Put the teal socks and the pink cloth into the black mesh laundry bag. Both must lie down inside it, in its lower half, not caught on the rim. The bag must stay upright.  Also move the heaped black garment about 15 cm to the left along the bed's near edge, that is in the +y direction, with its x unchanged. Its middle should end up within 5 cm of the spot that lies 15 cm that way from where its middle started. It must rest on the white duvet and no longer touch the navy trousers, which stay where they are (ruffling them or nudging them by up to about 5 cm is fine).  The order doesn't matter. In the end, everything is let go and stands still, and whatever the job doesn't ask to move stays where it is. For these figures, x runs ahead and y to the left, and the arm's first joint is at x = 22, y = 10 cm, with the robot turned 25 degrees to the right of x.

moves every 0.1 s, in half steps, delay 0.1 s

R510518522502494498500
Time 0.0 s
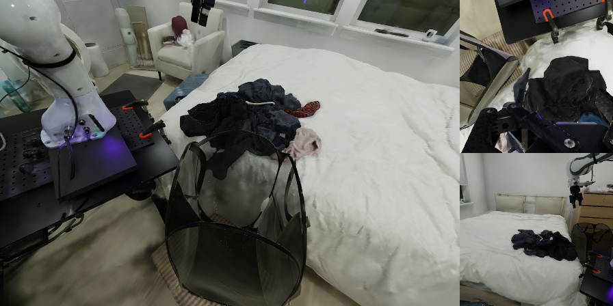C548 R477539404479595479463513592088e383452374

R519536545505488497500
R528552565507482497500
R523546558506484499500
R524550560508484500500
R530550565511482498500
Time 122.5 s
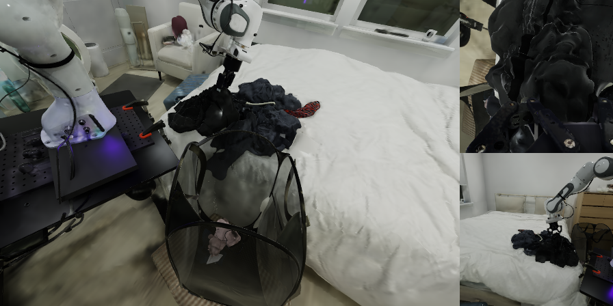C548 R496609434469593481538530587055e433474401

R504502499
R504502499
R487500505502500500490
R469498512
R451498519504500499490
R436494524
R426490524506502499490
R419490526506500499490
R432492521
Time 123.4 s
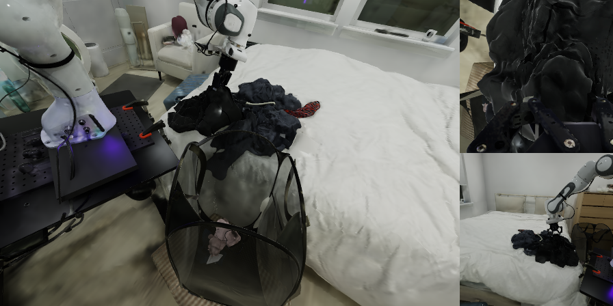C548 R491609437470594483540528587053e430472400

R433498519504498501490
R430504521
R429510520503498505490
R433514517503498507490
R431516517503498507490
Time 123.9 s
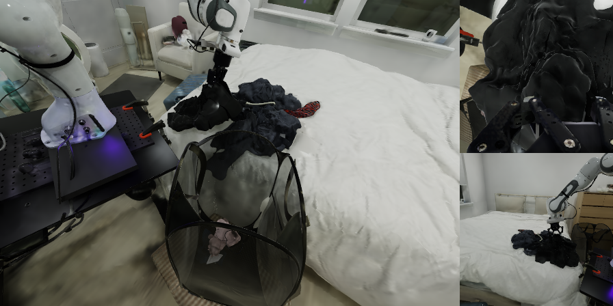C548 R486607439473595486541525588051e426468399

R434520515503498507490
R431522517503498507490
R431522517503498507490
R429524518500498508490
R427526520500498508490
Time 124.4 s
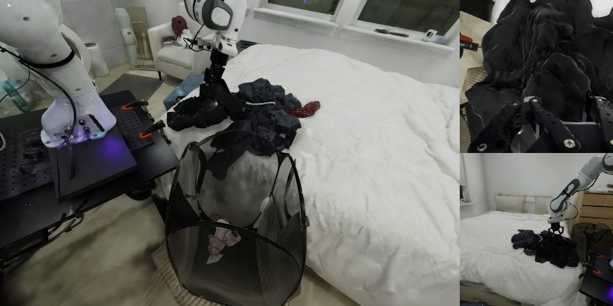C548 R484606440473596488542523588051e424466398

R431528519500498508490
R438530516500496508490
R442532515500496508490
R446532514500496508490
R458526518501498506490
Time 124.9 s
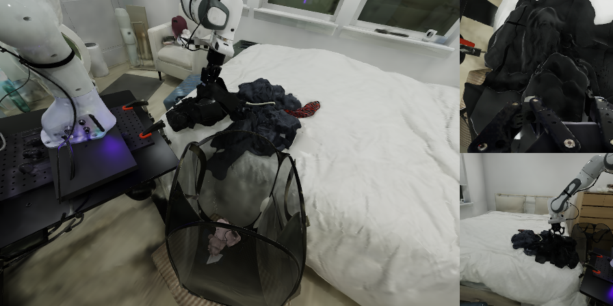C548 R480606440472595487541524588050e422465398

R464522515501498506490
R466522516501498506490
R467522514
R467522514
R469522512
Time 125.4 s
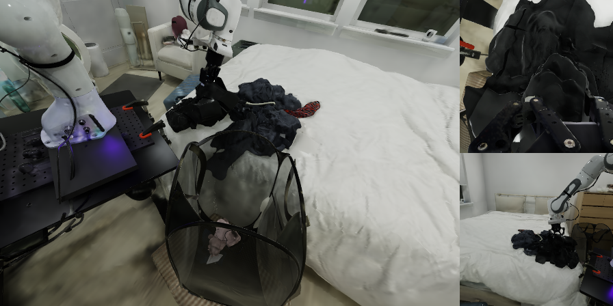C548 R479607441472595488541524588049e422465398

R471520510
R472520509
R472520509
R472520509
R474520509
R474520509
R474520509
R474520507
R474520507
R474520507
R474520507
R474520507
R476520507
R476520507
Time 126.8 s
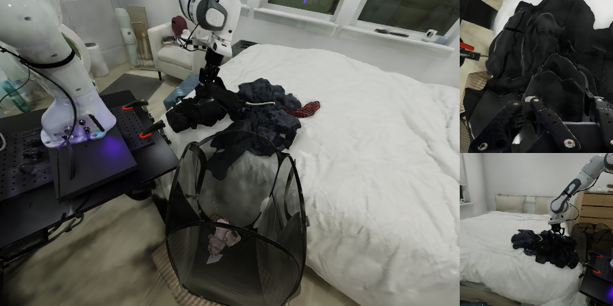C548 R478607441471595488541524588049e422465399

R476520505
R476520505
R481518504
R493510503500498500460
R506498501500500498460
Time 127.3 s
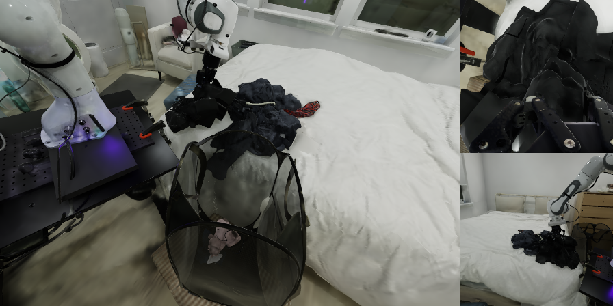C548 R474610442469594487540525588046e422466400

R512492500500500498460
R513490498
R513490498
R513490498
R513490498
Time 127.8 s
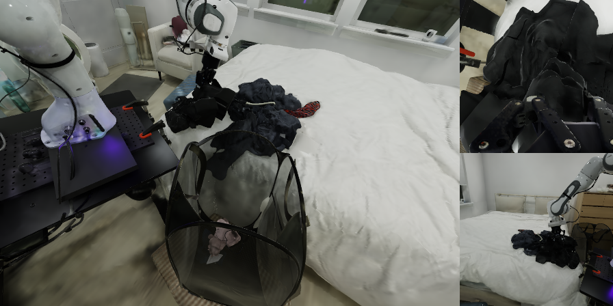C548 R473611442469594487539525588046e423466400

R511492498
R508492500
R506494499
R502496498
R500496500
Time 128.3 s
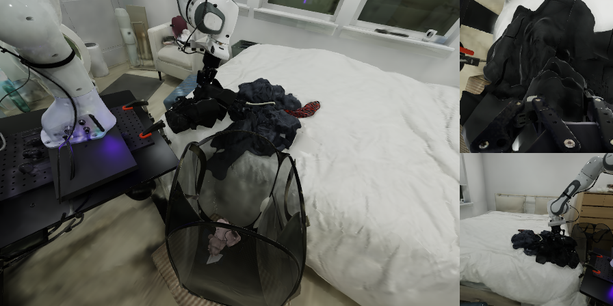C548 R475610442470595488540524588045e423466400

R500498500
hold
hold
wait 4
R505508495505502507490
R514516491512504513490
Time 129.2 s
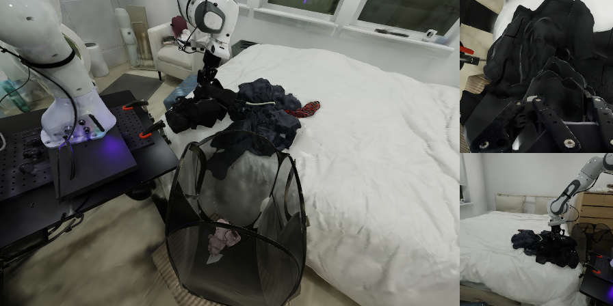C548 R475609442470595488540524589045e423466400

R521522488517506518490
R525528487518508520490
R524532491517508518490
R517528497512506513490
R514528501510506512490
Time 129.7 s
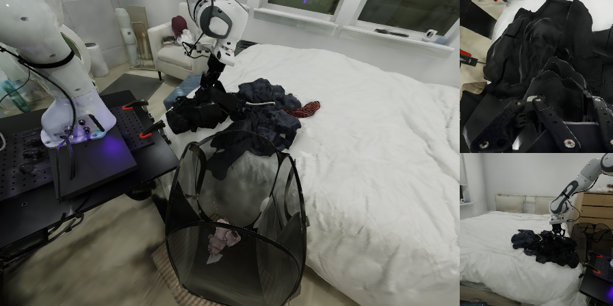C548 R478610439463593496539520590045e426468398

R511526504510506512490
R513526505512506513490
R514528503513508515490
R511528504512508513490
R509528508509506508540
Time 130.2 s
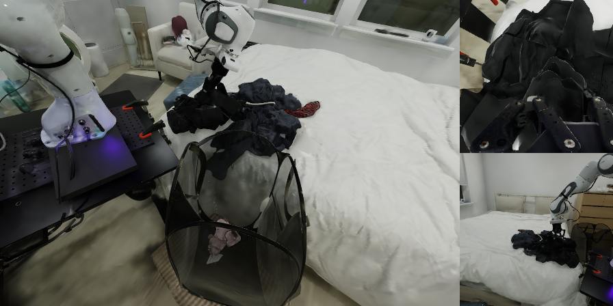C548 R480612438457590500539518590045e430470397

R504526511505506505540
R501524515505504505540
R498522512503504505534
R498520512504504503524
R501516506504504503515
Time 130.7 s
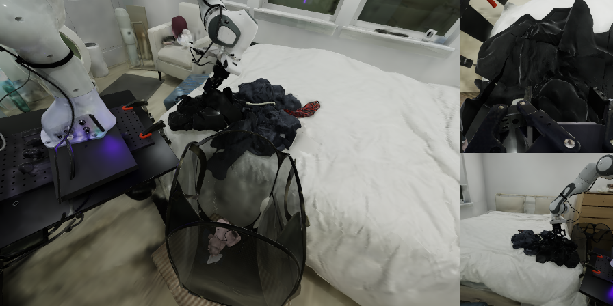C548 R481613438455589502539518590077e432472397

R503510505502504500505
R506504501
R506500501
hold
hold
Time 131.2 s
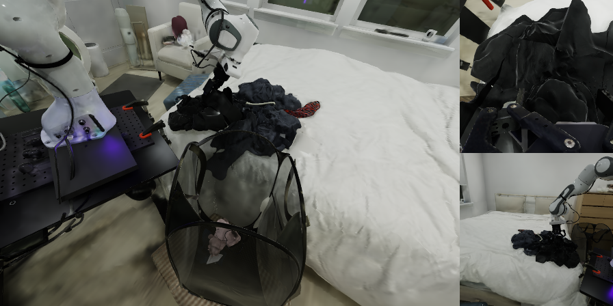C548 R481615439454589504541517590088e434474397

hold
hold
hold
R496498497
R496498497
R496498497
R496498497
R496498497
R496498497
R496498497
R496498497
R496498497
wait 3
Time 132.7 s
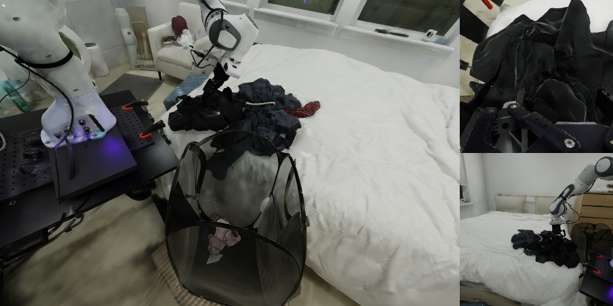C548 R481615439455589504541517590088e434473396

hold
hold
hold
R515476499502500498500
R527452497503500496500
R539428498506500493500
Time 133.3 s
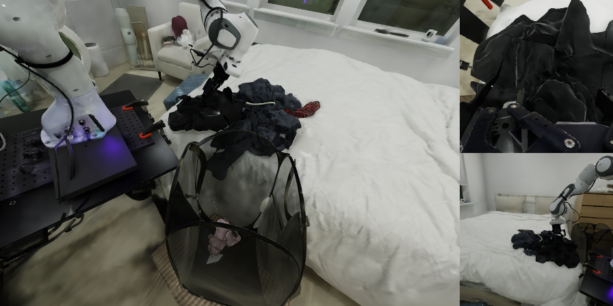C548 R482614439455589504541516590088e433472396

R546412497507500493500
R555412489507500495500
R565420481509500496500
R578450469511500496500
R586478458511498496500
